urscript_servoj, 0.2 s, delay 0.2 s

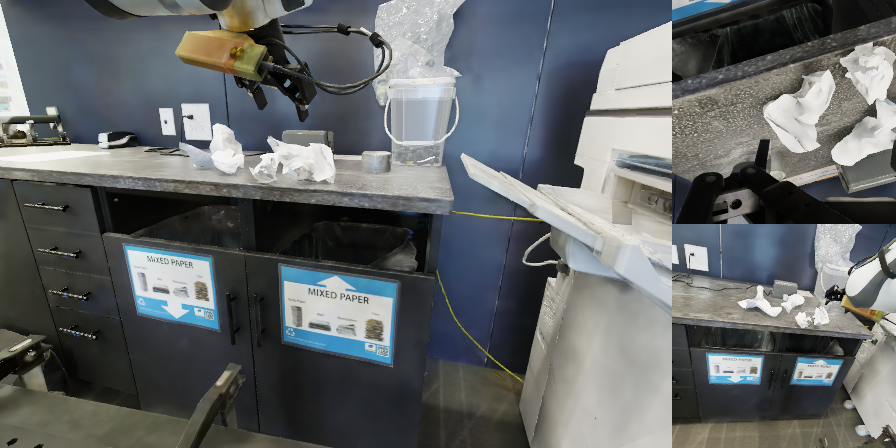R joints -4 0 5 -147 4 188 14, 604 -3 152, 65 0 -76, 24 95 21, 88. Camera 6 -239 150, 93 21 -31, 23 -97 1
servoj([-0.0738, -0.0030, 0.0828, -2.5629, 0.0742, 3.2834, 0.2451])
rq_move(0)

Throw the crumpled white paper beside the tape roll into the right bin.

servoj([-0.0781, 0.2513, 0.0833, -2.4037, 0.0935, 3.4786, 0.3051])
